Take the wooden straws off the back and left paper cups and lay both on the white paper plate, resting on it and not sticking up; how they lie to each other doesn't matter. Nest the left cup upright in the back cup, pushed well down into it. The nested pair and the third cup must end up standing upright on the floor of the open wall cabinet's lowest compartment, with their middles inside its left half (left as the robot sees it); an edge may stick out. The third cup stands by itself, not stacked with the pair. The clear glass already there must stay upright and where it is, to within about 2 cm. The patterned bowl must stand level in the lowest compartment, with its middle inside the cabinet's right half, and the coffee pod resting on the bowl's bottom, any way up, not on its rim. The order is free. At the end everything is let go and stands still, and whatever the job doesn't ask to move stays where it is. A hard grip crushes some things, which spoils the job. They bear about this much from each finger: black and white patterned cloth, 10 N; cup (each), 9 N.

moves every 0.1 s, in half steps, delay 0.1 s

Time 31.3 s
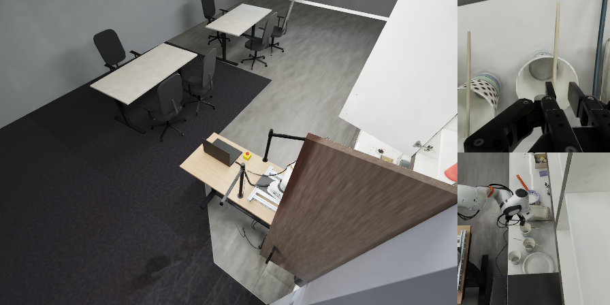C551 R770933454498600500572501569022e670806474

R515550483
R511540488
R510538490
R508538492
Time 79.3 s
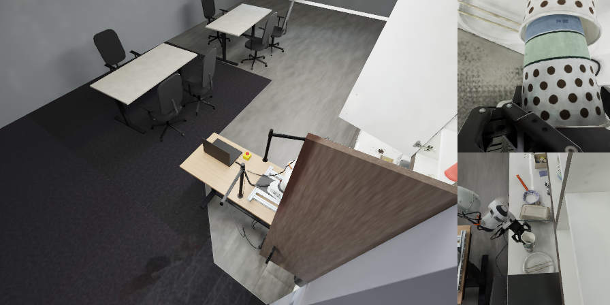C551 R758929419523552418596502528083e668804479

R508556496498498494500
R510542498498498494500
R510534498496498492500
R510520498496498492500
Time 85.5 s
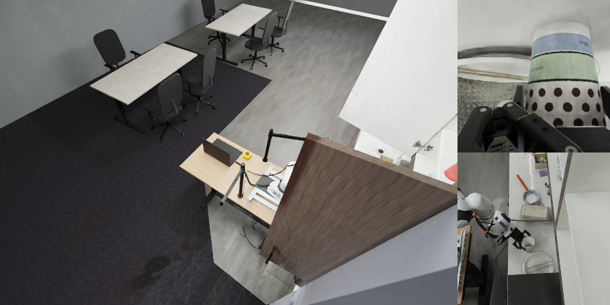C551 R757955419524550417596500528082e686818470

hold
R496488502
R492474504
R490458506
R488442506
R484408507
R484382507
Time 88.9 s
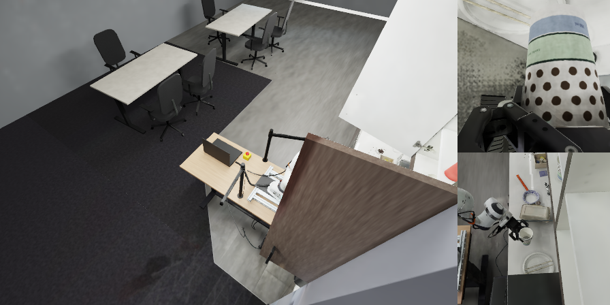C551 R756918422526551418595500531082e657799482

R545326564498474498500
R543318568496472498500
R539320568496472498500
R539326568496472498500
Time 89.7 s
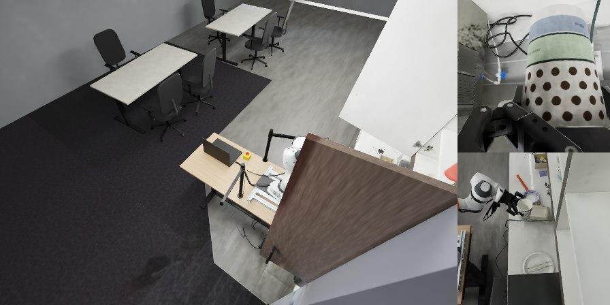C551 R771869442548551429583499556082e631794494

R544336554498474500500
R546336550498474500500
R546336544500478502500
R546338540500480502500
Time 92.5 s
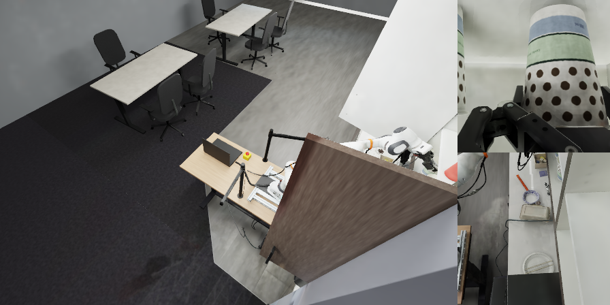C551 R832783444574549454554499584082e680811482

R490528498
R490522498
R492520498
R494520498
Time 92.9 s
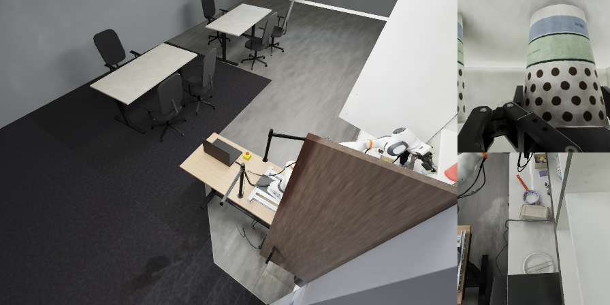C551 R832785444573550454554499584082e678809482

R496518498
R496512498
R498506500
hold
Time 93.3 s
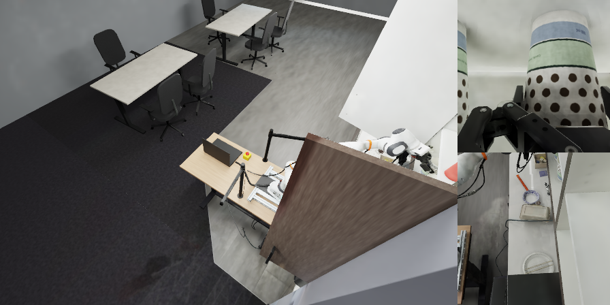C551 R831787443572551452556499583082e677809482

hold
hold
hold
hold
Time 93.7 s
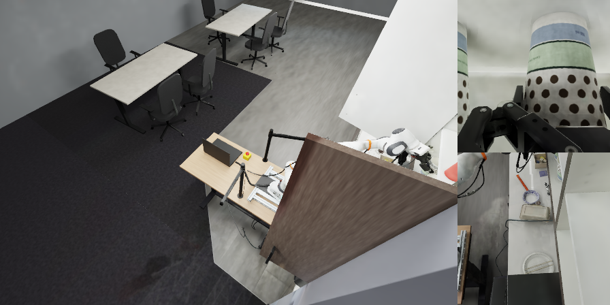C551 R831787444572551452556500583082e677808483

hold
R502500500500500500507
R502500500500500500507
R502500500500498500505
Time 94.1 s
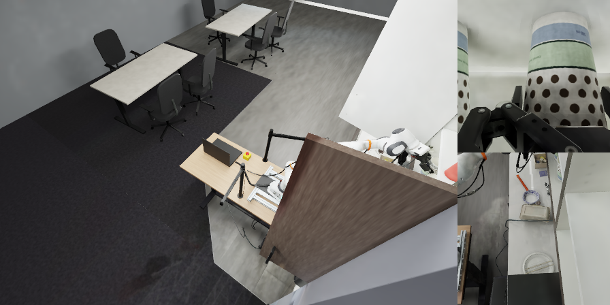C551 R831787443572551452556500583087e677808483

hold
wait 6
R486498509
R473494519
R457492528
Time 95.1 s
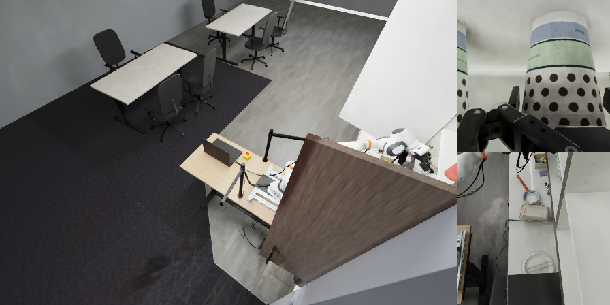C551 R831787444572550452555500583089e676808483

R445490534
R432492545
R422494551
R395498570
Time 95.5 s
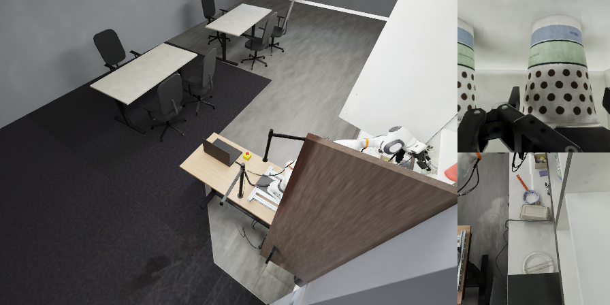C551 R825785447573550453554500584089e669804484

R369500585
R350520598
R338542603498500502500
R359594586496486512500
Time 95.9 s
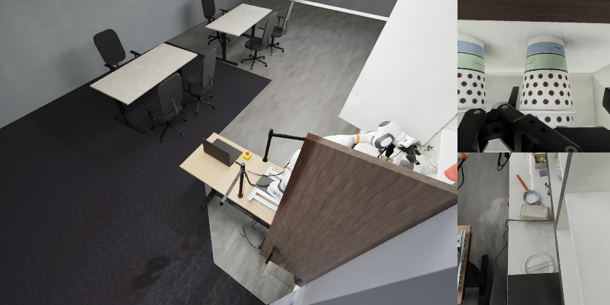C551 R811783459573550454554499584089e653797488

R387640567495470520500
R422676541493462526500
R447692526493458528500
R461692522493456528500
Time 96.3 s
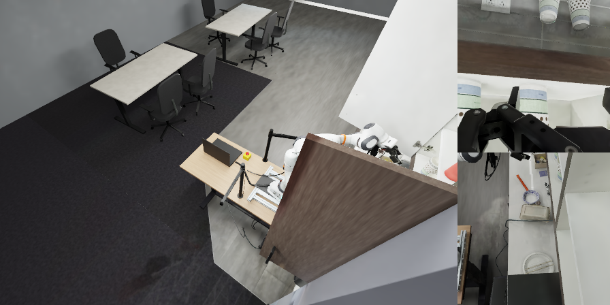C551 R797801469573556462542506591089e634794490

R467686525495456528500
R469678531495454526500
R471672533495454526500
R473668533493454526500
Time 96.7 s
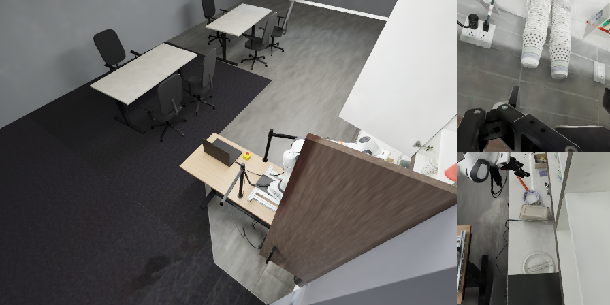C551 R793831470571567476520513597089e630794488

R475666533493454524500
R483664533493452524500
R491666532493452524500
R505666532493452526500
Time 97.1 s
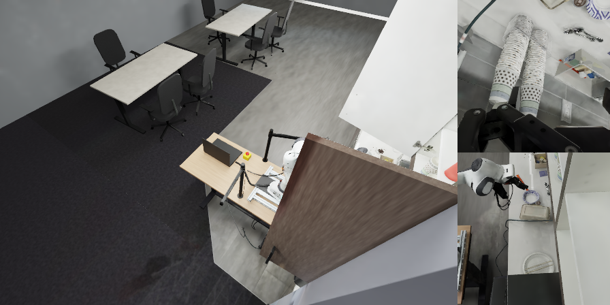C551 R789859473564576490496517599089e633794485

R519666531493452526500
R541664530493452524500
R559662528491452522500
R583656527489454522473
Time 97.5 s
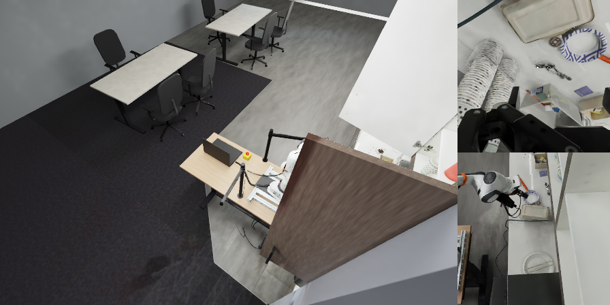C551 R788886477553585503471515595089e644796485

R605650526489456520473
R625644527489456522477
R639642530491456522486e693602530
R647642532493456524495e691622512
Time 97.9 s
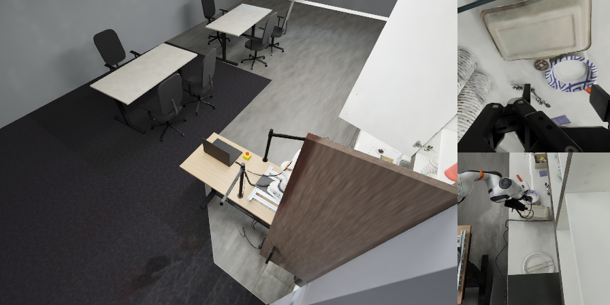C551 R797909479542590509451515586065e666802491

R651644532497458524500
R647640530499460524500
R645636530499460522500
R625610527499466518500
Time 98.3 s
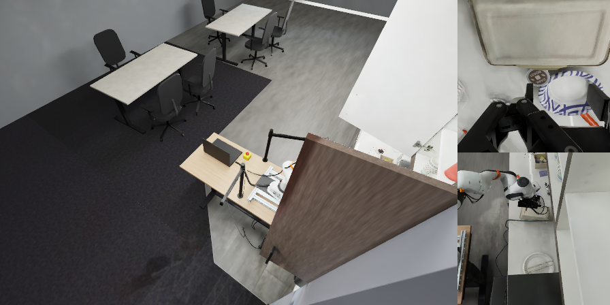C551 R813930481528595513434510574062e688818493

R605588524499472514500
R575552519500482508500
R551524516500488504500
R533504515502492502500
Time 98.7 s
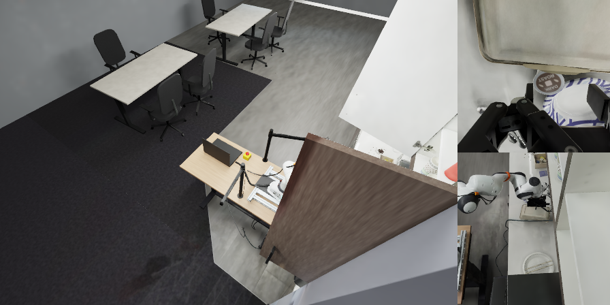C551 R824943483521597514426506567062e702835492

R521496515502492502500
R513494515502494504500
R511498516502494504500
R511500514
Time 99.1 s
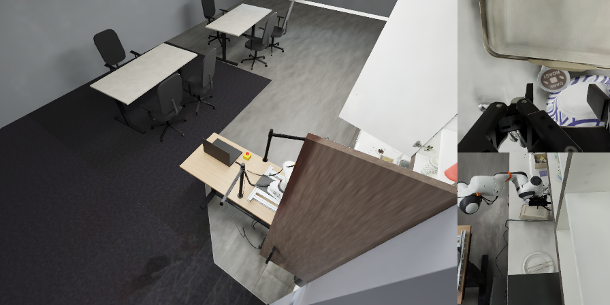C551 R827943483520597515424506565062e703838491

R508504508
R504504504
hold
hold
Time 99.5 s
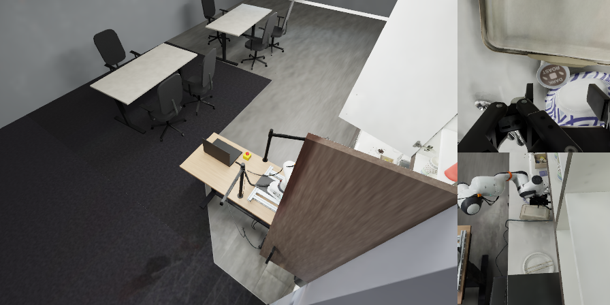C551 R828943484519597516423505564062e704839491

hold
R498496500
R498498500
R496498500
R496498500
R496498500
R496498500
R496498500
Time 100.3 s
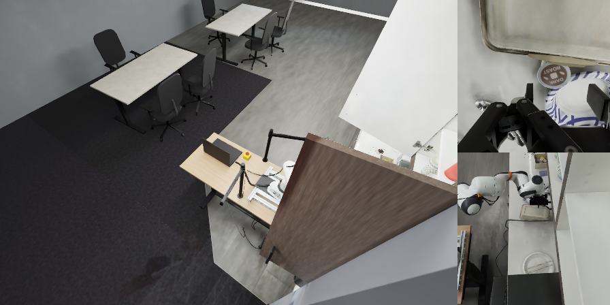C551 R828944484519597516423505564062e705840491

R504526510
R511554518
R517574523
R527584523
R533574517
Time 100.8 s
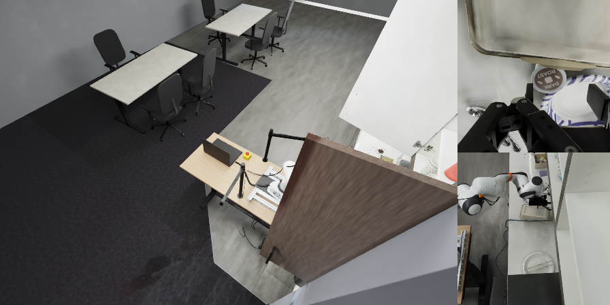C551 R827949487517597516423503564062e706842491

R532558511498500494500
R532544507498500494500
R530536505498500494500
R528534505498502494500
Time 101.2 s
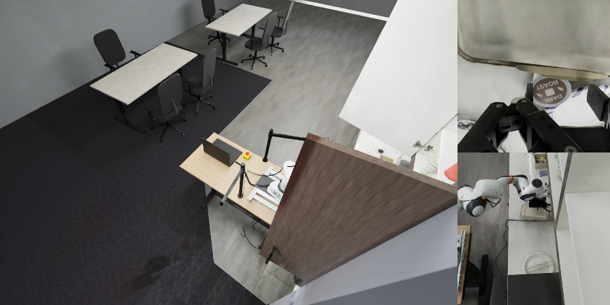C551 R829958489516597516423502563062e708849492

R528536507498502494500
R524528505500500494500
R522520503500500494500
R518516503
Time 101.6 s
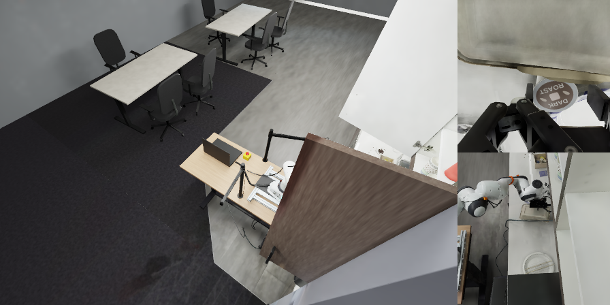C551 R830961489517597516423503564062e709852492

R518512501
R516508501500500494460
R516508501500500494460
R514508501500500496460
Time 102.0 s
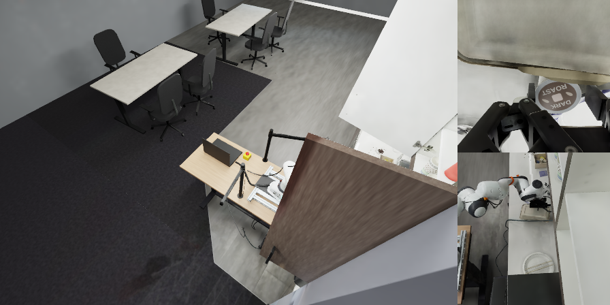C551 R831962489517597516423504564054e710853492

R508508502500500496460
R506508502500500498460
R504508500500500498460
R502508500
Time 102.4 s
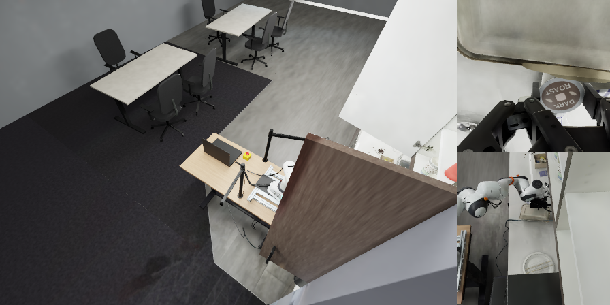C551 R832962489519597515423505564050e710854492

R500508500
R498508500
R498508500
R506504502
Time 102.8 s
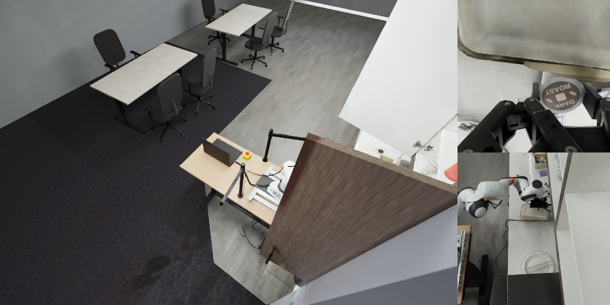C551 R833962489519597515423505564050e710855492

R516502503
R518482505
R516462505
R510436510
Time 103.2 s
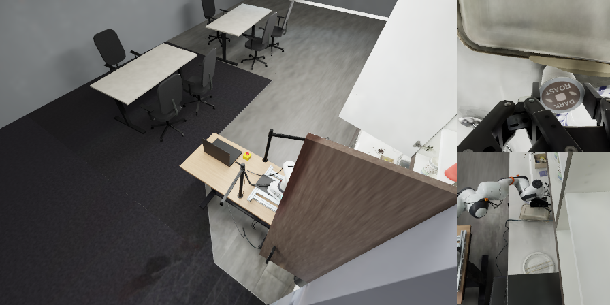C551 R835962490521597515423506563050e710856492

R509412514
R500414538
R486424561498502506490
R473446583496502506490
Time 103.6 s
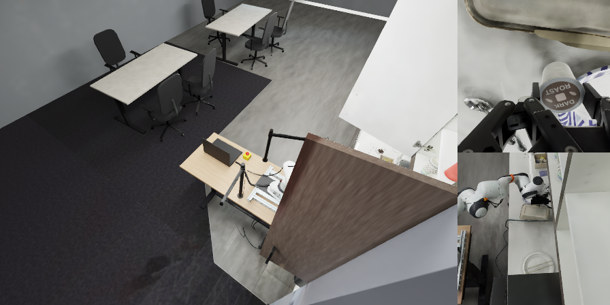C551 R838955494522596517423506563050e710856493

R464464594496502506490
R459474586494502508490
R459478572494502506490
R465474535494502504490
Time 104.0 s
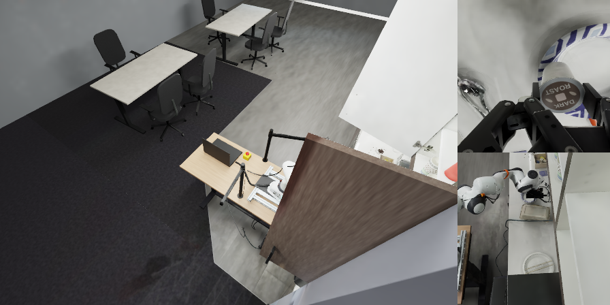C551 R836954510520596518423504563050e709854498

R472472505492502502490
R477468485492504502490
R479466479494504504490
R479466481494502504490e488456493
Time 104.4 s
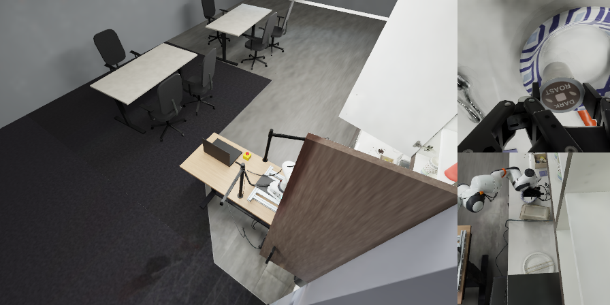C551 R835955515520596518423505563050e709853501

R479466485494502504490
R480468491
R480476499
R482488503
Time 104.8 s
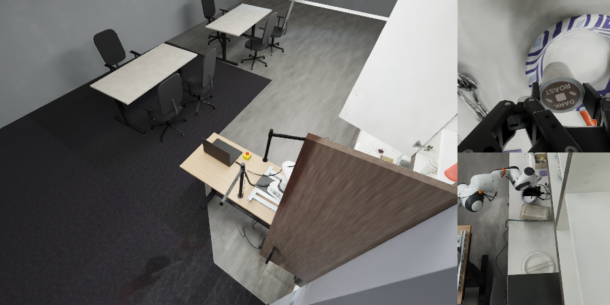C551 R835951512520597515423507564050e708850501

R486498503
R492504500
R500506498
R504504498
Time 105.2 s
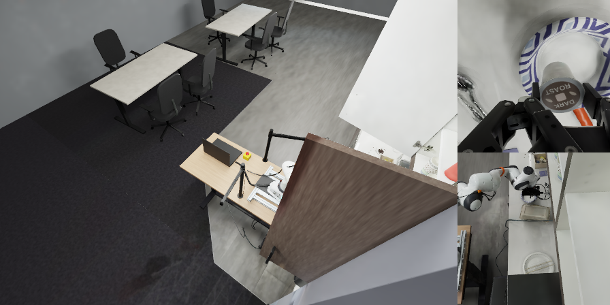C551 R832950513519597515423505564050e707847501

R506502500
R506502500
R506502502
R506502502
R508502502
R508502500
R508502500
R503518516
R497534532
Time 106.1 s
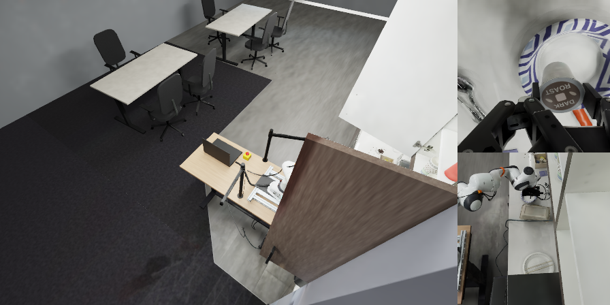C551 R832950513519597515423505564050e707847501

R495544534
R499546530
R505542520
R508536510
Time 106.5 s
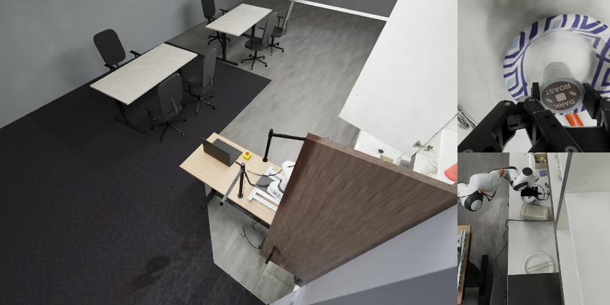C551 R830955517517597516423503563050e708849502

R510532504
R512532502500502494490
R514522501500502494490
R514514501
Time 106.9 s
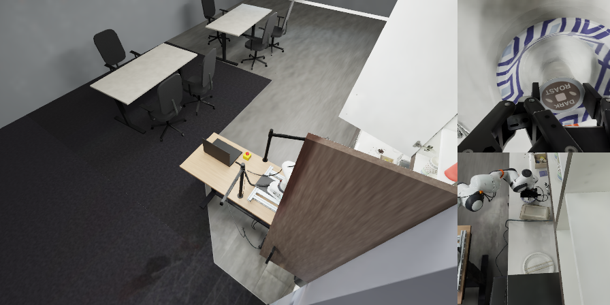C551 R829960517517597515423503563050e708852502

R512508502
R512502502
R512502502500502496514
R508504504500502496512
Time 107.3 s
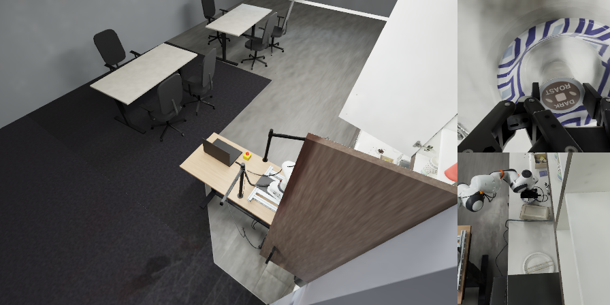C551 R830961517518597515423504563050e709853502

R506504504500502498512
R502504504500500498506
hold
hold
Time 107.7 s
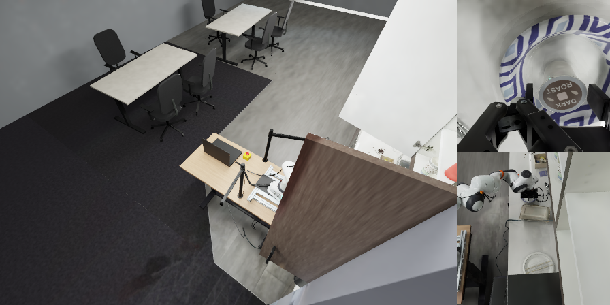C551 R831962518519597515423505564062e709853503

hold
hold
hold
hold
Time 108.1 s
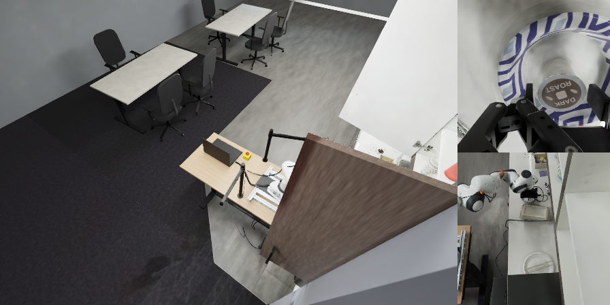C551 R831962518519597515423505564063e709853503

hold
R494472492
R490448488
R477424483
R461410482
R415408471500498504465
R376410461500498506465
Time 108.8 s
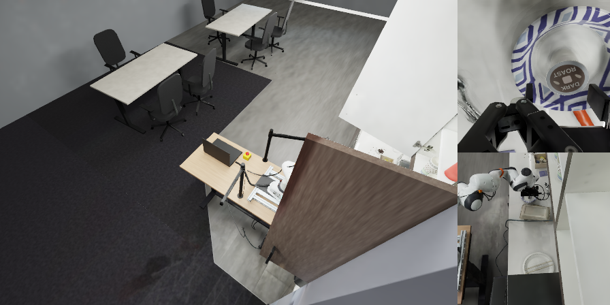C551 R832953516522596515424507565061e707847502

R340412453502498506468
R316410448502498506478
R298408446502496506487
R290408447
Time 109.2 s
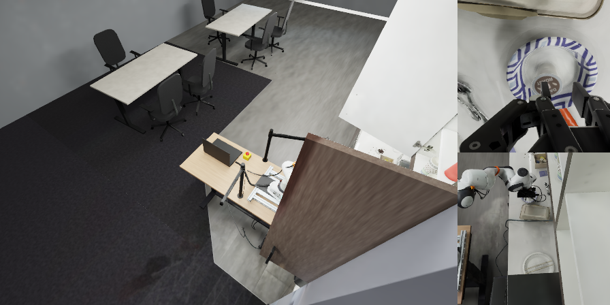C551 R819941509521597515425506565029e697829500

R288408449
R290408453
R302414456
R314420458500496500500
